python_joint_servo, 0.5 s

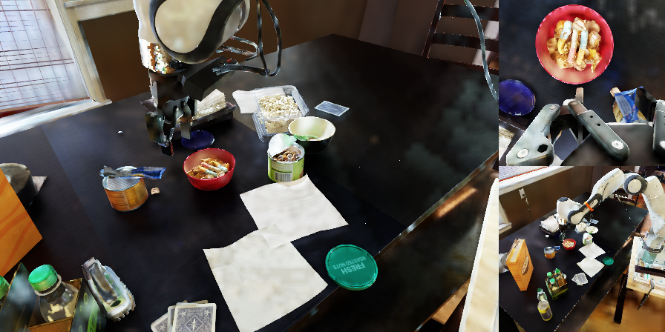R joints -7 36 19 -99 -14 137 6, 684 121 124, 8 4 -100, -22 98 2, 66. Camera 219 491 493, 48 -63 -61, -82 -58 -4
arm.servo_j([-0.123, 0.624, 0.329, -1.720, -0.249, 2.384, 0.113])
arm.gripper.move(0.066)

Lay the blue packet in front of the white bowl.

arm.servo_j([-0.073, 0.735, 0.361, -1.521, -0.270, 2.357, -0.045])
